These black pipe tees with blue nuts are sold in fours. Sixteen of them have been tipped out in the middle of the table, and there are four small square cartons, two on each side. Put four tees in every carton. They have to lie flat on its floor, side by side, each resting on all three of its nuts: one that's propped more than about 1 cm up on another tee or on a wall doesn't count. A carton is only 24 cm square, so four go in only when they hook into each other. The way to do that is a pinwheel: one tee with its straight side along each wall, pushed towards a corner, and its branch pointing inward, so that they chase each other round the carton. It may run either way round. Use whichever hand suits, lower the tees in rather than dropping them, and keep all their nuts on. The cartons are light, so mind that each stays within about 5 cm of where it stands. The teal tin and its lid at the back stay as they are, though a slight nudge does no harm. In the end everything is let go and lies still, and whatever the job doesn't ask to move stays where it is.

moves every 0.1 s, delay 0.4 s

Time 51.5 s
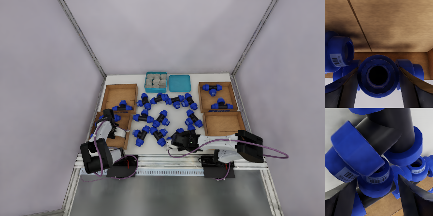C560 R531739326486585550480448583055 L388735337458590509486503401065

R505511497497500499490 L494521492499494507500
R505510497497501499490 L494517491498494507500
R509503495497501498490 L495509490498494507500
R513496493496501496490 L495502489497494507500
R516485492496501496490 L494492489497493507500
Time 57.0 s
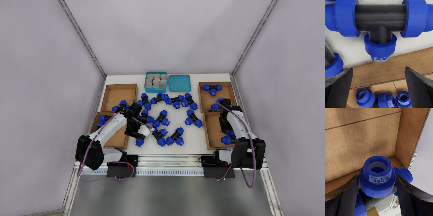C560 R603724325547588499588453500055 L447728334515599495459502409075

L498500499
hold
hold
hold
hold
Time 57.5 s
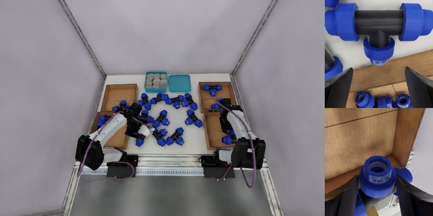C560 R603723325547588498588453499055 L447728333517598494459501409075

R499500504501498498490 L500509503502500501500
R499500507502497496490 L501518506503500500500
R499501511503496495490 L501529506
R498502515503495494490 L500539504
R499514512503496495490 L500539503
R499526510503497496490 L500535503502500500500
R500535503502499498490 L499527503502500500500
R500540496 L499522502
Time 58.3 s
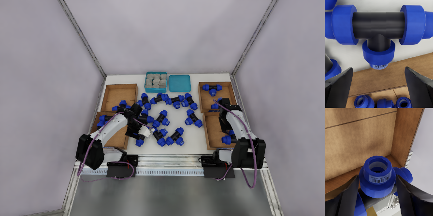C560 R603723326550587501587450501055 L447733333516598493459500409075

R500535495 L499515501
R500530496500499499490 L498510500
R500524497 L498507500501500501460
R500521497499499499490 L498507499501500501460
R500516497 L497507498500500502460
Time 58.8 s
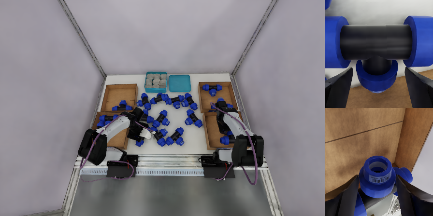C560 R602732327551586502586449503055 L447742333516598492459500409075

R500512497 L497507498500500502460
R500510496498499499514 L495501497500500502460
R500509495498499499509 L493495495499500502460
R497502492496499499509 L491488494
R494494492496499500500 L490480494
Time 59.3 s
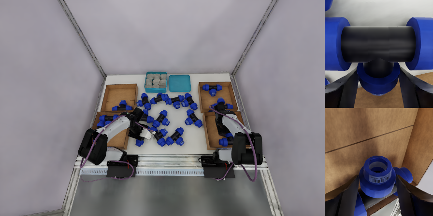C560 R602736327551586503586449502055 L447742333517598493459500409055

R488483494497500500500 L489472496
R484473493 L489465499
R485460497 L492460503
R488453497501502502500 L493459503
R487453500503506504500 L493460501
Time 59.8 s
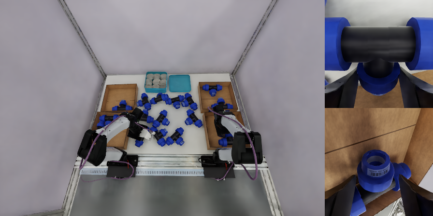C560 R602737325553585501585447505064 L446741332516598492459499409055

R483457502505508505500 L492460500499500501490
R471472508509512509506 L489461501499499501490
R461486511512516512506 L487462502500498501490
R454497512512519515511 L480469504501496500490
R450502514512522517507 L476474506501495500490
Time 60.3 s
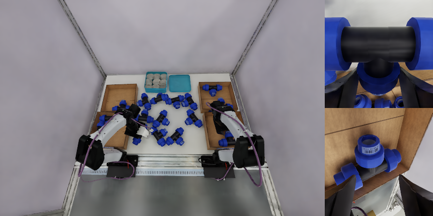C560 R597722328554584504584446502064 L444729333516599493460500409055

R449503516513524518505 L472480508501494500490
R448502517514525518500 L472483510502494500490
R447504517513525519500 L472487511502495500490
R446504517512525519500 L471490511501495501490
R447506518510526520500 L471492512501495501490
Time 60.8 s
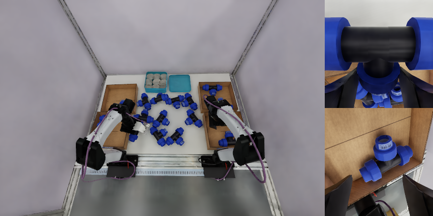C560 R586719333548587508587453483075 L439722335516599494466499406055

R446506520510526520500 L471491513501495501490
R445506521509526520500 L471491513502495500490
R444506521508526520500 L471491514502495500490
R444505521507526520500 L471492514503495500490
R447504520506526519500 L473492515503495500490
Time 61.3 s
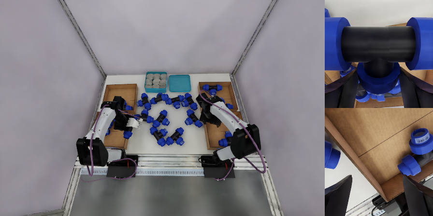C560 R571722340539592510584469456076 L428721339517599495477499403055

R457501516505520516500 L480491513504497501490
R461500514503518515500 L484493513504498501490
R465499512502516514500 L486495512504499501490
R467499511502515513500 L486497511504498501490
R469499509501512512500 L486497511504498501490
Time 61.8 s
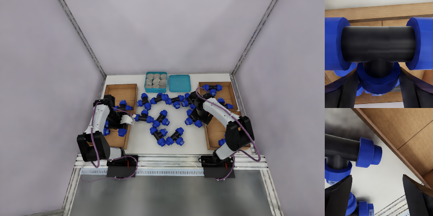C560 R554726348528595510570487430076 L417722343517598496488498401055

R473498507501510511500 L489495510504499501490
R476497507500508510500 L491496508
R478497506500507509500 L493497506
R478498506500507509500 L493498505502500501490
R478498505500507509500 L493499503
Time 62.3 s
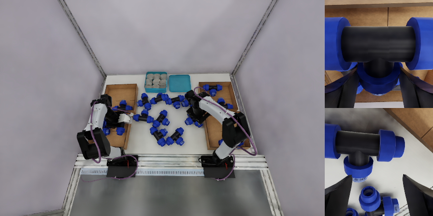C560 R547728351523597509560494420076 L413724345517598498491500400055

R478498506500507509500 L493501502500499500490
R481497505499505508500 L494500500
R483496504499503508500 L496499499
R485495502499502507500 L497497499
R486494501499501507500 L498497499
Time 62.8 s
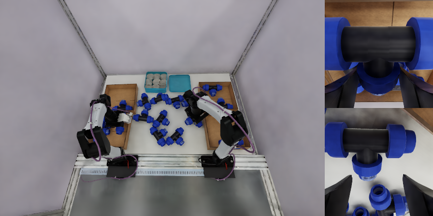C560 R544729352521597509554496416076 L412724347517599500492501400055

R487494501499501507500 L498497499
R487494501499501507500 L498497499
R489495500499501506500 L498497499
R493497499499500504500 L498497499
R497499498 L499497499
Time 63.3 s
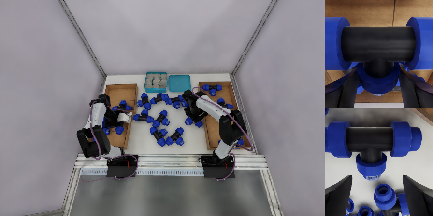C560 R543730353520598509552497414076 L411725347517598499492500400055

L500497499
L500497499
L500497499
L500497500
L500497501
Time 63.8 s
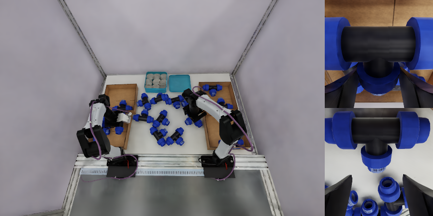C560 R539728354514599508551500414076 L411725347517598499492501400055

L500497502
L499497502
L499497502
L500498502
hold
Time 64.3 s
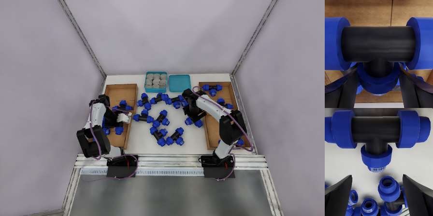C560 R539728354514599508551500414076 L411725346518598498492500400055

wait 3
R502504504507501498500 L499504501
R503508508515501496500 L499509502501500501490
R503512507519502495500 L500520503
R503512505522503495500 L500531504502500501490
R501516509517504498500 L503539501
R500523512512504500500 L506542500500500500490
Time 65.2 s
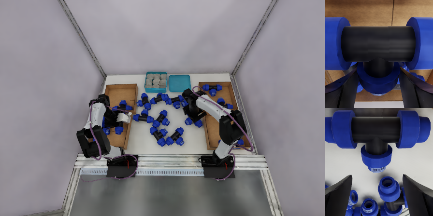C560 R539729354515598511552501414076 L411725347517599499492500400055

R500526513508504500500 L506537501
R501528510505503500500 L506534501499499499490
R503527507503503499500 L505528500
R504524504501503498500 L505525498498499499490
R504517503501503498500 L505520497
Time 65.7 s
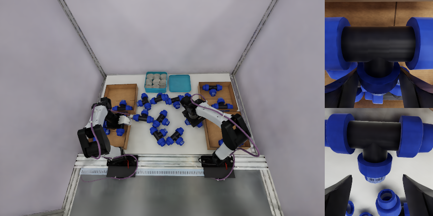C560 R539735353519595524552511416076 L411734346516599501492502400055

R505512503501503498500 L505516496
R505509502501502498460 L504513496497499499514
R506508501501502498460 L504513495497499499509
R506508500501502498460 L504513495497499499508
R506509500501502498460 L504513495497500499500
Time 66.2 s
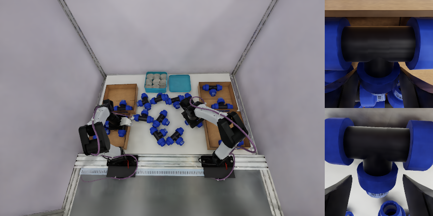C560 R539741354519595525552512415076 L411738347516599501492502400055

R506508500501502498460 L504511494497500499500
R506508500501502498460 L503508495
R506508500 L502499495
R506508500 L503493493497500499500
R507502498500502497490 L503483492497500499500
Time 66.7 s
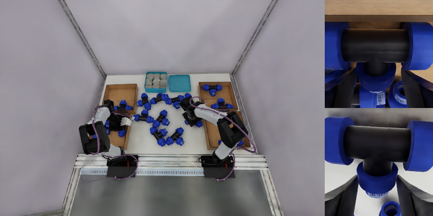C560 R539741354519595525552512415055 L412740347516599500493502400063

R509496496499502497490 L503474492496500498500
R509484495498502497490 L502462493497500499500
R509472495498502496490 L501454497
R508458496499502497490 L504451498
R505447500 L506452498500499500500
R505440505503502500490 L517465496499496501506
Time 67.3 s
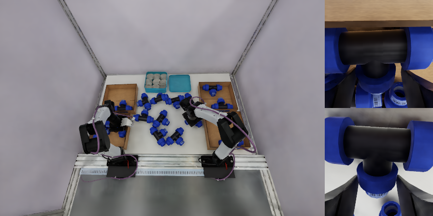C560 R539741354519595525552512415055 L412738345517598496493498400063

R506439506504502500490 L526476494498494502506
R516449513503504500490 L534486492497491503511
R526459519503506500490 L534489492497489504507
R536471524502508500490 L532491493498487504505
R540478527502508500490 L531492493499486505500
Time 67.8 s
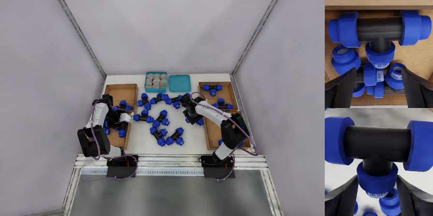C560 R539728355520595523551510415055 L417726347516599497493499400068

R537483528502507500490 L531493493499485505500
R535487529501506500490 L532494495500485505500
R534490530501506500490 L532495496501485505500
R534491530500505500490 L532496499501485505500
R534490530501505500490 L533497501502485504500
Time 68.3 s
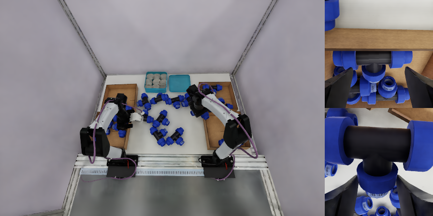C560 R550719363523595523540512409055 L432725343513599493501493400075

R533488531501505500490 L534496503503485504500
R533489530501506501490 L535495505504485503500
R534489530501506501490 L536494506505485503500
R534490529501506501490 L537494506505485503500
R534489528501506501490 L537494506505486503500
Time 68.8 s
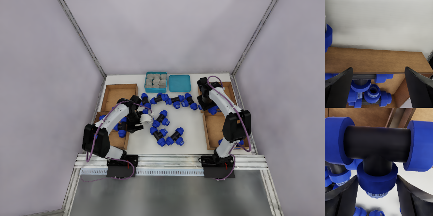C560 R564719373526595519530510405055 L445727338507599490513489401075

R533489528501506501490 L538494506505486502500
R533489528501506501490 L538495506505486502500
R534490527501506501490 L539495506506486502500
R534491526500506501490 L540495505506486502500
R534492526500506501490 L540495505506487501500
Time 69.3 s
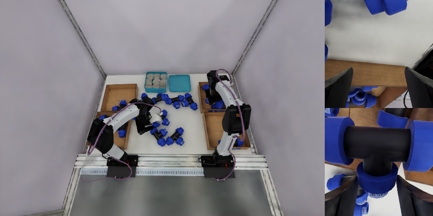C560 R577718384528595516520510403055 L457727336503599490524490404075

R534492526500507501490 L540494505506487501500
R534496525500507501490 L539495505507487500500
R533498522500507501490 L538495505507487500500
R524497514500504501490 L528494506506490500500
R520498511501504501490 L525494507506491499500
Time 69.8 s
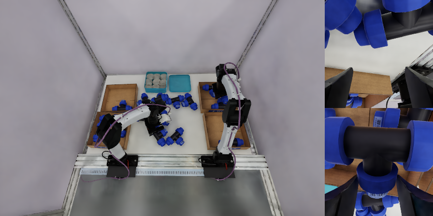C560 R590718395530595513509510401055 L472728334499600492536493407075

R516497510501503501490 L522493507505492499500
R515497512502503501490 L522493507505493499500
R515498512503503501490 L521494507505494499500
R513497507502503501490 L516494507505496499500
R510496505502502501490 L513494507505496499500
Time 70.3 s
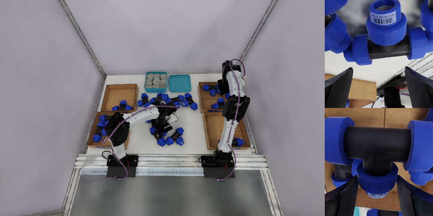C560 R601722403531595509501509400055 L483729332498600494547496412075

R508495506503502501490 L513493508505497498500
R507496506503501501490 L514493508505497498500
R508498506503501501490 L514493508504497498500
R509499507503502501490 L514493508504498498500
R508497508504502500490 L512493508504498498500
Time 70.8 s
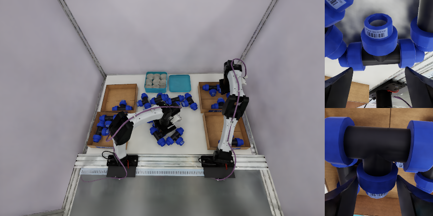C560 R605724406531595508498509400055 L488730332498600496552498415075

R507494509505501500490 L510493508504499498500
R505491508505501500490 L507492507504499499500
R505490508505501500490 L507492508504500499500
R505490507505501500490 L506492508504500499500
R505490507505501500490 L505492508503500499500
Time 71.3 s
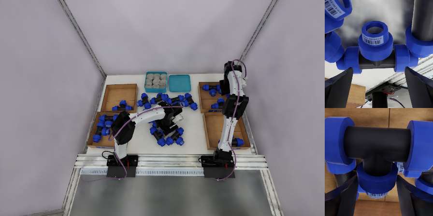C560 R606727406530595506498507400055 L491730332498600496554498416075

R504491506504501500490 L503493507503500499500
R503492505504500500490 L500496504
R502494503 L498499501
R499498501 L498499500
R498499499
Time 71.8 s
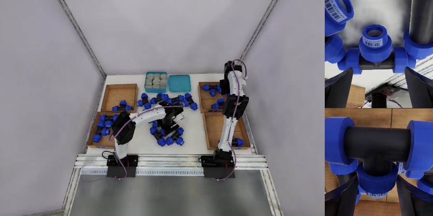C560 R606727407531595508497509400055 L493729333500600499554499416075

R498499498
R498499498
R498499498
R498499498
R499498498
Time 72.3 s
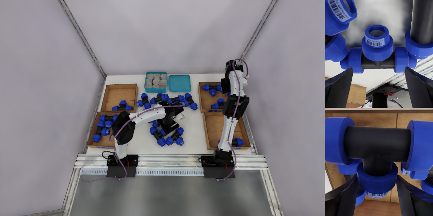C560 R608725409531594511496512401055 L493728334499600500554500416075

R499497499
R499496500
R500495500
R500495500
R498497502500499501490 L501508502501499499495
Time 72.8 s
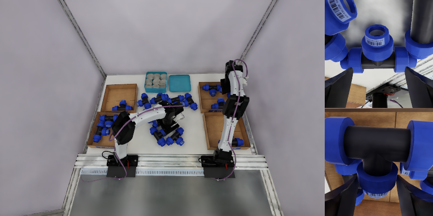C560 R607726408530595510497511401055 L493728334499600500554500416075

R496498504500498501490 L501516503501497498495
R495498508501497501490 L500528503501498498500
R495502512501496501490 L499538502
R497518510500497501490 L499539502
R499535508 L501537503
R500550503496498501490 L500531502500498500500
R502548502497499501490 L498526501
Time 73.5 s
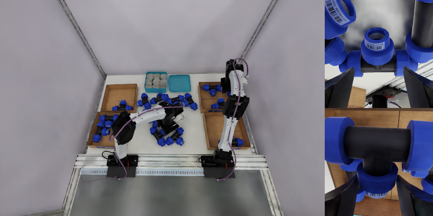C560 R607722410530594514498515401055 L492733333499600500554500416071

R504536505 L498518501
R504522508503500500490 L497514501
R505513508504500500490 L498510501500498501460
R505509505 L497510501499498501460
R504505503 L496510500499498501460
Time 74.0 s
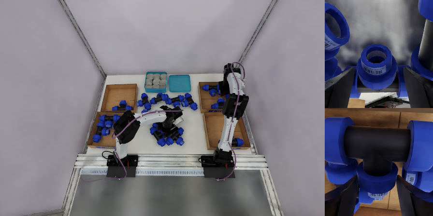C560 R606737409528596509501509400055 L492741333499600500554500416071

R503503502 L497509500499498501460
R503503502 L494502498498498502460
R503503502 L491495496498498503460
R503503502 L489485495498498503490
R503503502 L486475493498498503490
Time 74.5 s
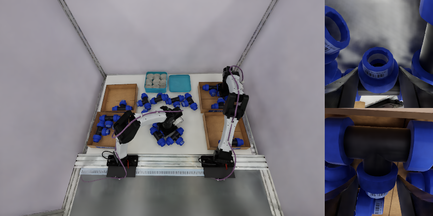C560 R607740410528595511501512401055 L493741334500600501554501416055

R502503502500501500514 L486463493498498502490
R502503502500501500509 L487452494
R502498499499501500508 L487445498501497498490
R501493496498500500500 L487443501502496496490
R499481493 L475453500502492497490
R498470491497500501500 L467464499501490498490
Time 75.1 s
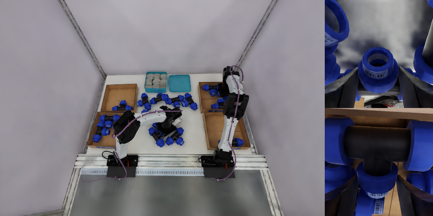C560 R607740410528595512501512401065 L489739332495600497556501417055

R497459491498500500500 L460472497501488499490
R497452492499500500500 L455479494500487500490
R491456491500499499500 L455481493499487501490
R486461490501498498500 L456482494499488500490
R473476485501497498506 L457483495500488500490
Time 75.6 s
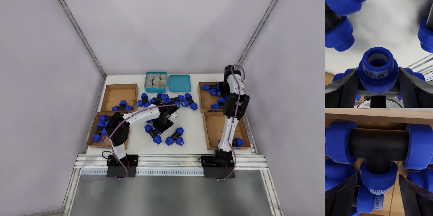C560 R608733411529595514501514401064 L483727335500600501563501423055

R463485484503496497506 L457484494500488500490
R452493481503494496511 L457484493499489500490
R449497487505494495507 L458484494499490500490
R453499491507495495505 L458485494499490500490
R457501491507496495500 L458487493499491500490
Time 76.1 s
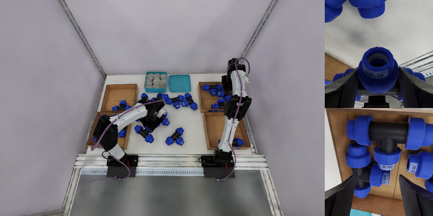C560 R606720408530594519502519402069 L467724335499600500576501435055

R460502489507497495500 L458489492499492500490
R460500490508497495500 L458490492499492500490
R459500490508497495500 L458491493499493500490
R458500490508497496500 L459492493499493500490
R459501489508497496500 L460493493499494500490
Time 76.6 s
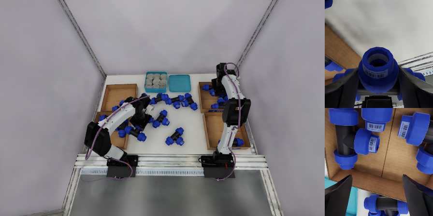C560 R587719402529592527513525404075 L452721337500600501587501451055

R459502488508498496500 L460494492499494500490
R459503488508498497500 L460494492499494500490
R459503488508498497500 L460494492499494500490
R459505488508498498500 L461493491499495500490
R460506488508498498500 L462494490499495500490
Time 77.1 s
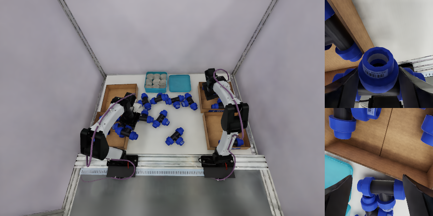C560 R572718397529588537520532408075 L437721338500600501593501464055

R460509488509498498500 L463495487500495500490
R462510490509498499500 L465497486500495500490
R474508494507500499500 L476496487
R479510496506501499500 L480499490501499500490
R484512497505501498500 L484501491501500500490
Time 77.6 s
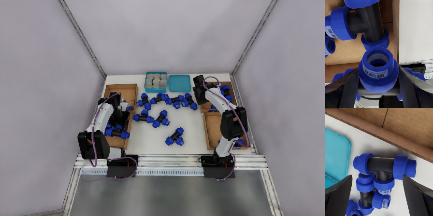C560 R555719392526584547527541413075 L421721338500600501598501479055

R484515495504501498500 L484502491501499500490
R483515494503500498500 L485501493502499500490
R489510497503501498500 L491498496
R493510497502501497500 L493498497
R495511496501501497500 L494498496502502501490
